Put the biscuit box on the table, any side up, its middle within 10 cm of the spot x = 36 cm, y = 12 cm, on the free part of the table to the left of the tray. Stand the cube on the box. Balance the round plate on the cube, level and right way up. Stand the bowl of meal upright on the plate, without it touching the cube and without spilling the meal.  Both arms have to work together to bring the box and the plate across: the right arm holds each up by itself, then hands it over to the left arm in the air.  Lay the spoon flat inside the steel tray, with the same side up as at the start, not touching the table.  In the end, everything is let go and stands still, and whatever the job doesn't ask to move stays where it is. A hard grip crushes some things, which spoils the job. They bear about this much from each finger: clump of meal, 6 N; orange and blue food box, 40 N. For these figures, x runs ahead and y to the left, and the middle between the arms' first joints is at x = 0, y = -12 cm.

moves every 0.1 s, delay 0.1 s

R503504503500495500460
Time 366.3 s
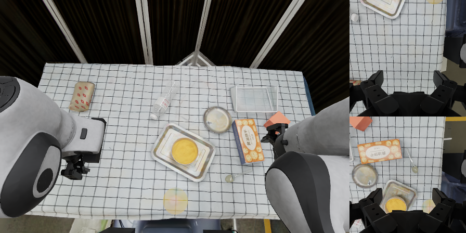C568 R569635273500600503495503400085e564553153 L446638276500600500496500400085e439553158

R505508506500491500460
R510515511500484500460
R515522515500479500460
R518529517499475500460
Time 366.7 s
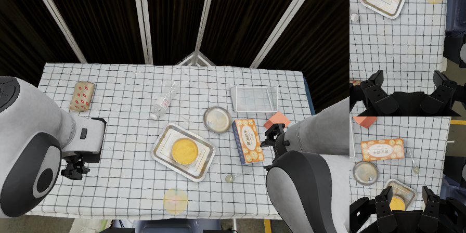C568 R570635275500600505505505400046e564553154 L446638276500600500496500400085e439553158

R518533518498473500460
R516535518498472499474
R515534519498472499489
R515533519498472499500
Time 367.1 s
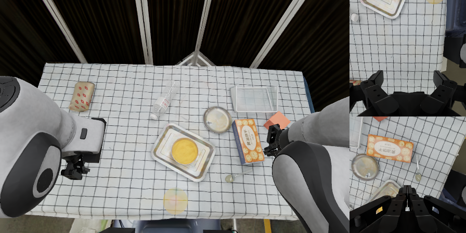C568 R576642280497600505530505405001e567550160 L446638276500600500496500400085e439553158

R515531519499472499500
R516530519499472499500
R516529520499472498499
R517528521499472498499
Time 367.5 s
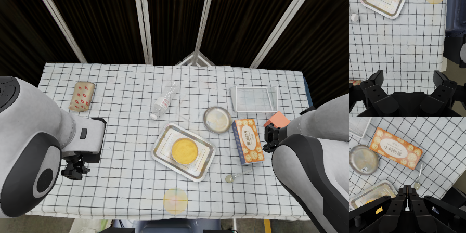C568 R580650284496600505555506417001e571547169 L446638276500600500496500400085e439553158

R517528522498472498499
R518528523498472498499
R518528523498472498499
R518529523499472498499
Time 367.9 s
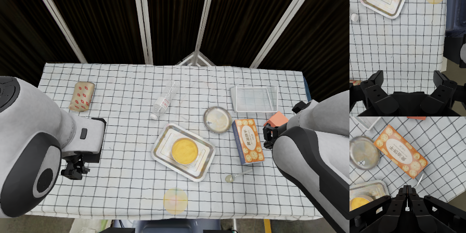C568 R584657289495600504576507435001e573546178 L446638276500600500496500400085e439553158

R518529523499472498499
R517530523499472498499
R516529523498472499499
R515529523498473500499
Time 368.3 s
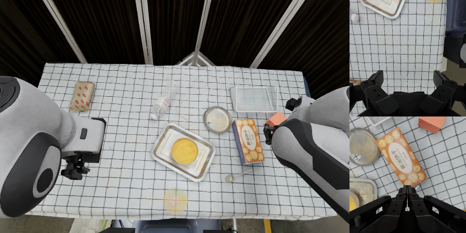C568 R590664293496600503591505459001e574545189 L446638276500600500496500400085e439553158

R514530524499473500499
R514530525499473500499
R514531524499474500499
R513533521499477500499
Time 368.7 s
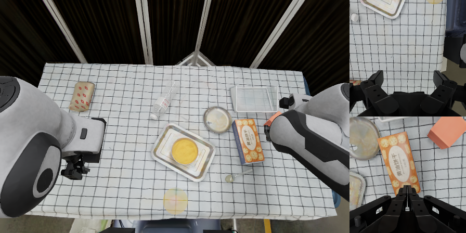C568 R595671298495600501599505487001e573546200 L446638276500600500496500400085e439553158

R511534519499481500499
R509533516499485500499
R507530513499489500499
R505526510499493499499
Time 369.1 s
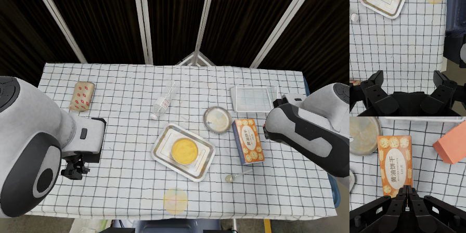C568 R598679302494600500600506506001e571547211 L446638276500600500496500400085e439553158

R503522507499496499499
R501518505
R499516505
R498515505
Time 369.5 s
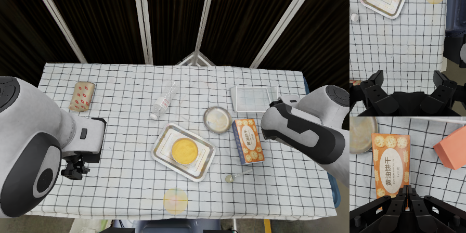C568 R600684303495600499599505511001e570549217 L446638276500600500496500400085e439553158

R498516505
R498516505
R498513504
R498511504
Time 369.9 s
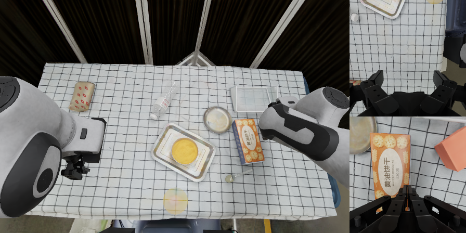C568 R599686304495600499599505511001e570550219 L446638276500600500496500400085e439553158

R499508504
R499507504
R499506504
R499506504
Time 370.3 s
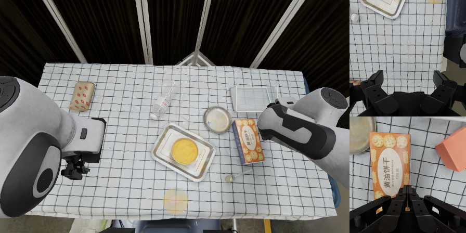C568 R599687304495600499599505511001e569550220 L446638276500600500496500400085e439553158

R499506503
R499505503
R499503502
hold
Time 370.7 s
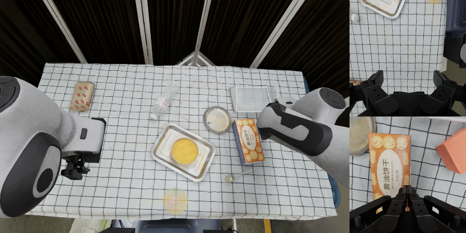C568 R599689304495600499599505511001e569551221 L446638276500600500496500400085e439553158

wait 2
R500498499
R500498499
R500498499
R500498499
R500498499
R500498499
R500498499
R500507498
R500514498
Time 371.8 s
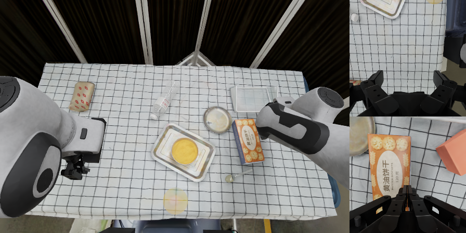C568 R599689305495600499599505511001e569551222 L446638276500600500496500400085e439553158

R500518498
R500522497
R500524497
R500521497
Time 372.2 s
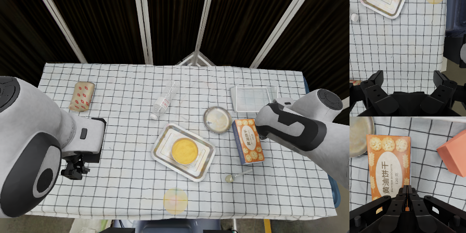C568 R599692305494600500599506511001e568552224 L446638276500600500496500400085e439553158

R500519497
R501517497
R501514497
R501514498
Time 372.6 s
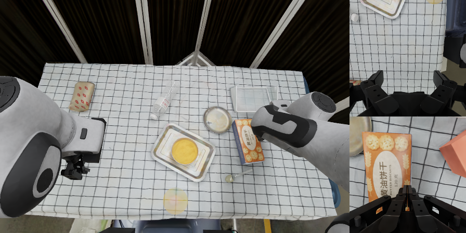C568 R599695305495600499599505511001e568554227 L446638276500600500496500400085e439553158

R501515498
R502514498
R502512497
R502510498
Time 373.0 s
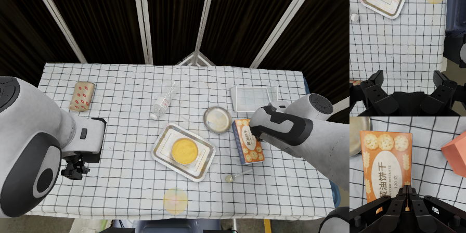C568 R598697305495600500599505511001e567554229 L446638276500600500496500400085e439553158

R502509498
R502508498
R502508498
R502508498
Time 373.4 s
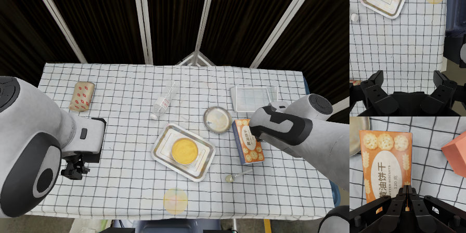C568 R598698305495600500599505511001e568555229 L446638276500600500496500400085e439553158

R502508498
R502507498
R502506498
R501506498
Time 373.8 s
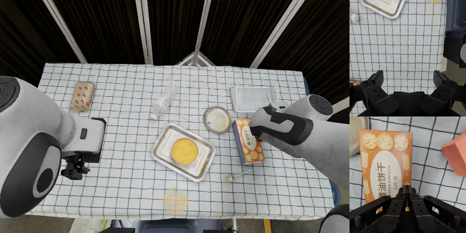C568 R599698305495600500599505511001e568555229 L446638276500600500496500400085e439553158

R501506498
R501506498
R501506498
R501506498
R501506498
R501506498
R501506498
R501506498
R503505498499500500499
R505504498499500501499
R507503498499500502499
R510503498498500503499
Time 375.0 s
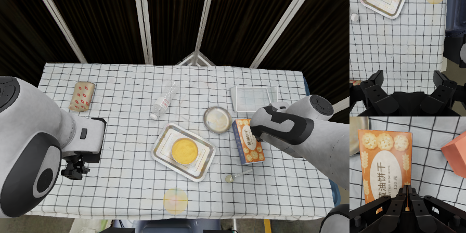C568 R599698305494600500599506511001e568555229 L446638276500600500496500400085e439553158

R511503498498500503499
R512504497497500504499
R512505497497500504499
R512505497496500505499
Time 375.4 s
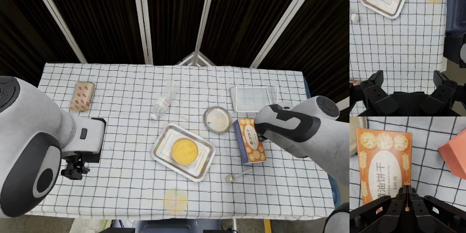C568 R601698305491600501599509511001e570555229 L446638276500600500496500400085e439553158

R511506497496500505499
R510507496496499505499
R509508496496499506499
R507508496496499506499
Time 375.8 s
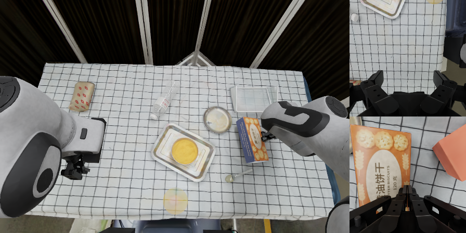C568 R605698305488599501599512511001e572556230 L446638276500600500496500400085e439553158

R506508495495499506499
R504509495495499506499
R502509495495500507499
R501508496496500507499
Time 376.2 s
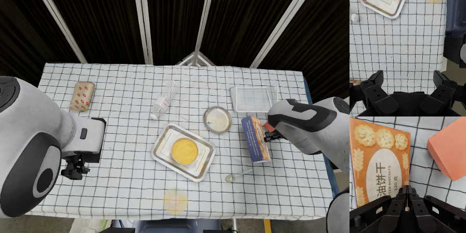C568 R608700305484599501598516511001e574557233 L446638276500600500496500400085e439553158

R499508496496499507499
R498506497496499507499
R498504500497499507499
R499502502498499506499
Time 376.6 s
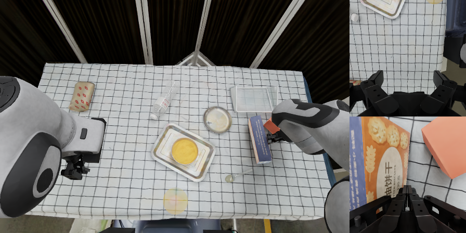C568 R610704303480598499597520510001e576559235 L446638276500600500496500400085e439553158

R499501503498499506499
R499501503498499505499
R500500504498499505499
R500500504499499505499
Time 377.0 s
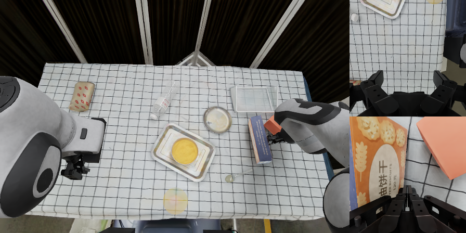C568 R611706303477597497597523510001e577561238 L446638276500600500496500400085e439553158

R500498505499500505499
R499495505499500504499
R498493505499500503499
R497491505
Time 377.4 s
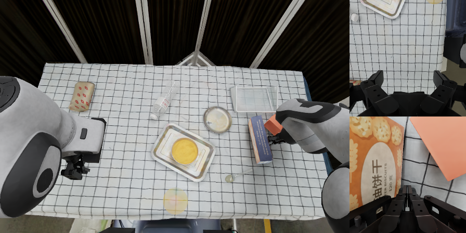C568 R612708302475597497596525510001e578563239 L446638276500600500496500400085e439553158

R499480508
R502470510
R507452511500499501499
R511436509500500499499
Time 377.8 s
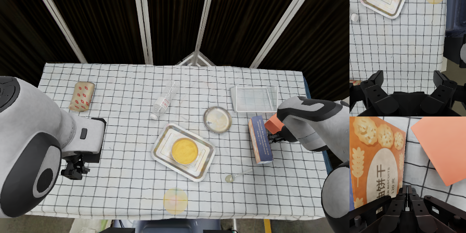C568 R612706305473596497596527511001e578562238 L446638276500600500496500400085e439553158

R505427507500500493499
R495424505500501489499
R481441505500501486499
R471460502500501487499
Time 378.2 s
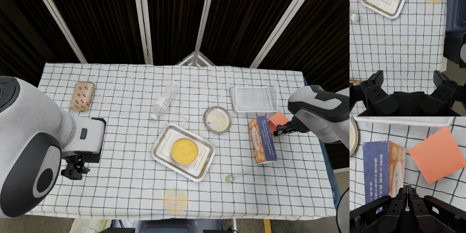C568 R615690310479598499597521512001e577557232 L446638276500600500496500400085e439553158

R470479497499501488499
R478490495500501488499
R486493494500501489499
R493492493500501492499
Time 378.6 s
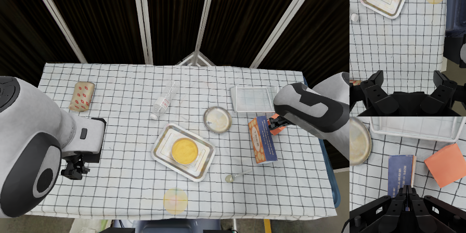C568 R606684314489599499599511512001e573554227 L446638276500600500496500400085e439553158

R495489493500502493540
R496488494501502493540
R495487495501502493540
R492487495501501493540
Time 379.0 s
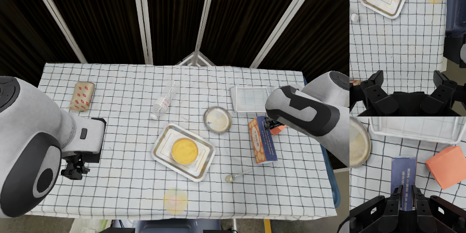C568 R604685315493600499599507512022e571554227 L446638276500600500496500400085e439553158

R491487495501501493540
R494487494501501494540
R496488492501501495532
R499488491501501496519
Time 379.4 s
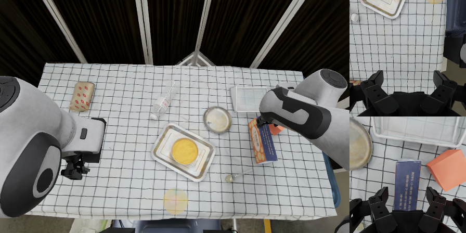C568 R602685316497600499599503512072e570554227 L446638276500600500496500400085e439553158

R501488490501501497507
R501488490501501497500
R501488490501501497500
R500489491501501497500
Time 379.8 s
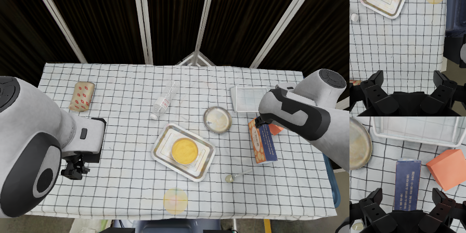C568 R602684315498600499599502512085e570553226 L446638276500600500496500400085e439553158

R498491494
R498494497
R500498500
R502501501
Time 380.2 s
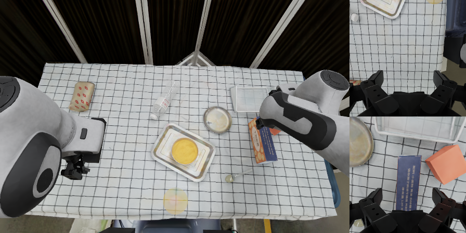C568 R601681313500600500599500511085e570551222 L446638276500600500496500400085e439553158

R503503502
R502503502
R502503503
R502503503
R502503503
R502503503
R502503503
R502503503
R501501503
